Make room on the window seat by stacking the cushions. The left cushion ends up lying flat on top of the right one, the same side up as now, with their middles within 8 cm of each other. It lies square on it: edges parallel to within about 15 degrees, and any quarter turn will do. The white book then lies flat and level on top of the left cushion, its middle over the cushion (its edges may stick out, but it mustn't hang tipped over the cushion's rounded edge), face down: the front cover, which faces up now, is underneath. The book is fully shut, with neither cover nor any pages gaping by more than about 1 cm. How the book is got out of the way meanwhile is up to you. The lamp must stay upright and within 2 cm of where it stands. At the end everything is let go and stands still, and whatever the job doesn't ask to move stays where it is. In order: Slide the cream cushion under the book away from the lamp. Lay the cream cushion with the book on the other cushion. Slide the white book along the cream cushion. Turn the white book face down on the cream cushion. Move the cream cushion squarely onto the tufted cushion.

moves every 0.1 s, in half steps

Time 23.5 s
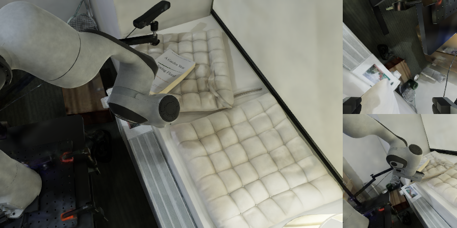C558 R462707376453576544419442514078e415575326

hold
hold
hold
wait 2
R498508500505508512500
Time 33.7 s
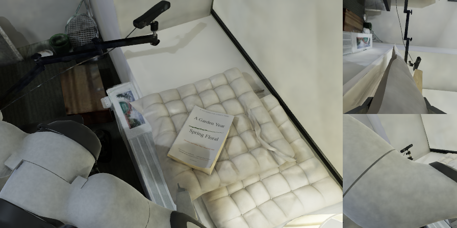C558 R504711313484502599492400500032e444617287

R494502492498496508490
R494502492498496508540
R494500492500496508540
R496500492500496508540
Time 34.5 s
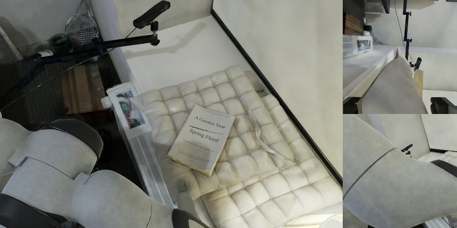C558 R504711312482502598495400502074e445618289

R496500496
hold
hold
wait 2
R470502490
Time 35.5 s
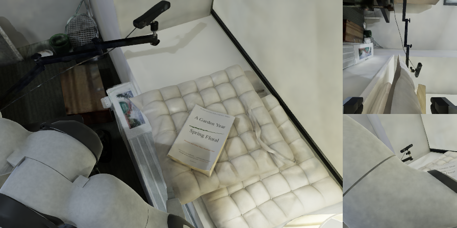C558 R493714308479502598498400502074e444616288

R373452485500504494500e459406510
R388438500493496482500e453392526
R405430511488486467500
R423424526480478459500
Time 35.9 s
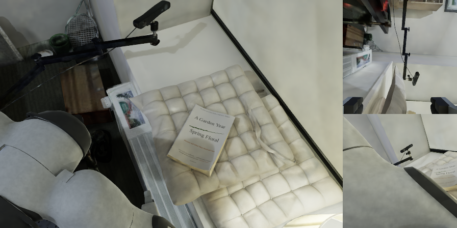C558 R479708305476504597491400502074e440606289

R434426535474474453500
R444430539475474451500
R448434537475472449500
R450438535477472449500
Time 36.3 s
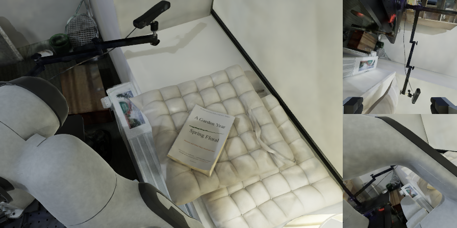C558 R474698309464519591470405508074e433593296

R452442532479472449500
R458440532479468445500
R462438532479464439500
R472434537477458435500
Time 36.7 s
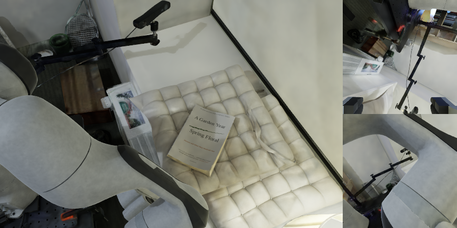C558 R471689312456536582446416509074e423582303

R480430541478454431500
R492432544480450431500
R500434544482448431500
R512442543484448431500
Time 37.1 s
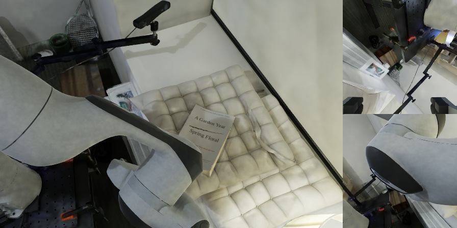C558 R473678318452557566423437498074e410573309

R522448541483446433500
R532454540485444433500
R542456538485444435500
R558460539487442435500
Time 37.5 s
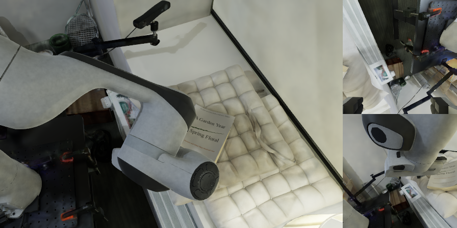C558 R480670324456575549410462479074e402568313

R572462538487440437500
R588466539487438437500
R600470539487438439500
R614474540487436441500
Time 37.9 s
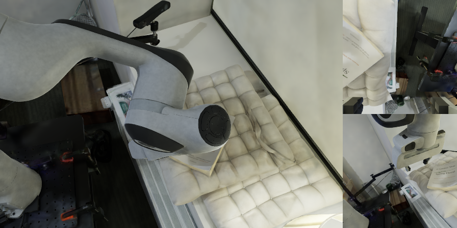C558 R493664330468589533412486454074e400568316

R624478539487436443500
R640488539487434443500
R654496542487434445500
R666502543487434447500
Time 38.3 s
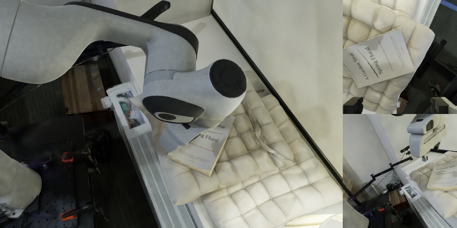C558 R512660336486597519429504429074e406570319

R676504545487434447500
R630506533490452461500
R583508520493470476500
R542506508497484488500
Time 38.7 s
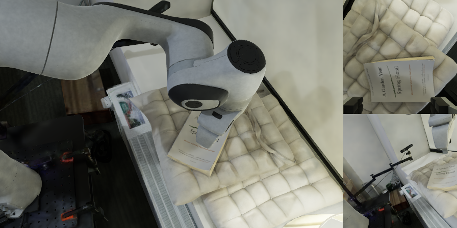C558 R529661341499599513447510416074e415575321

R522500503498490492500
R512498503498492492500
R508498502500494494500
R506500502500496494500
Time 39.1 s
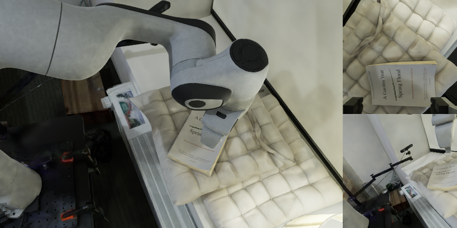C558 R531661341500599513450511414074e416575321

hold
hold
R498504498
R496504496
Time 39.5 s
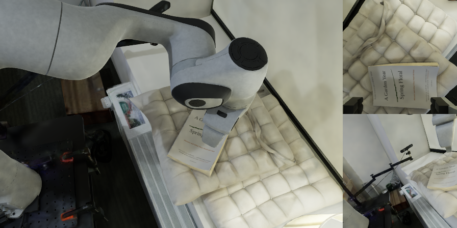C558 R531661341502599513451512414074e416575321

R494502496
R494502498
R496500500
R496498502
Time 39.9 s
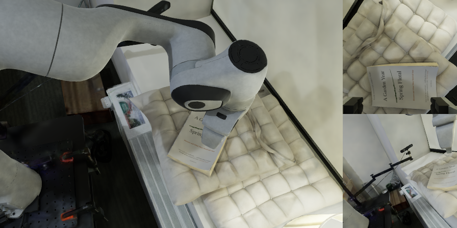C558 R531661341502599513450512414074e416575321

R496496502
R498496500
R498496500
R498496500
R498496500
R498496500
R496498500
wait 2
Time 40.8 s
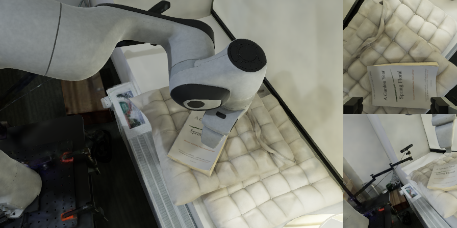C558 R531661341502599513450512414074e416575321

hold
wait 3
R516526505498498504500
R530552508497496510500
R543576512495494514500
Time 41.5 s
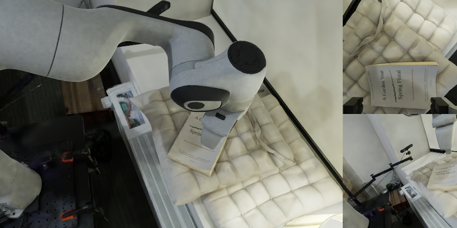C558 R531664341500599512451511414074e417576321

R545570512495494512500
R553578517495492514500
R559578519495492516500
R563584519495490520500
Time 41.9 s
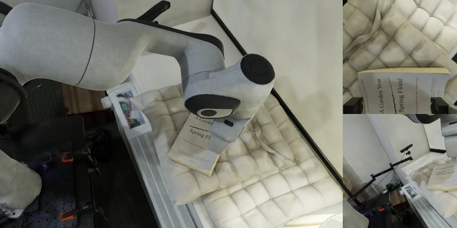C558 R536674342495599511452507413074e426583322

R555566517495492516500
R553574517495492516500
R551580517495492516500
R547580516495490516500
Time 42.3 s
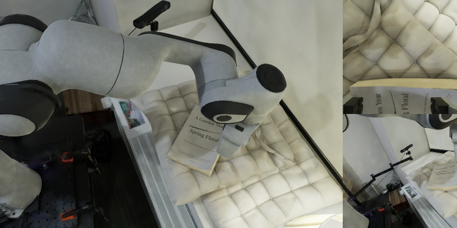C558 R541685344489599509454503411074e434592324

R539586514497492514500
R531588514497494510500
R521588511498494508500
R513586511498496506500
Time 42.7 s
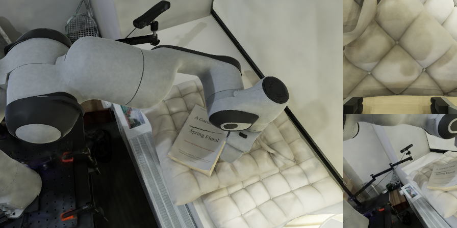C558 R543697345484598508455500411074e441600325

R501562516
R489542519
R475522519
R461510516
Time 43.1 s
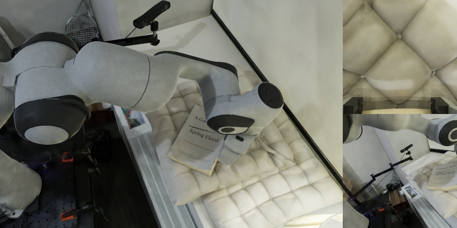C558 R542703346484598508455500411074e442601325

R447506513
R433504513
R427506512
R425506510
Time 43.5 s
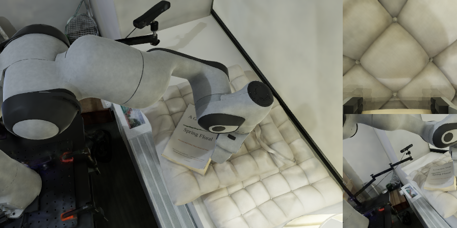C558 R537703347485599508456500410074e439597326

R425506510
R427506510
R427506510
R429506508
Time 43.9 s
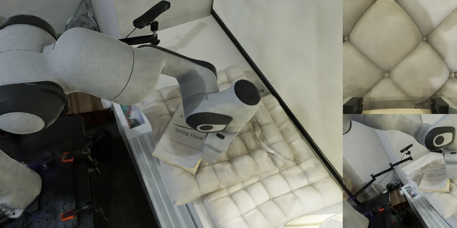C558 R529703347485599507457500410074e435592325

R431506508
R431506508
R433506511
R433506511
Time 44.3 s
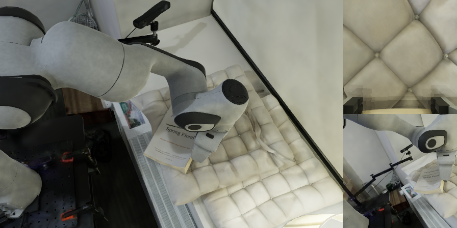C558 R522703348485599507457500410074e431588325

R449504509
R464502508
R490476505
R510450505
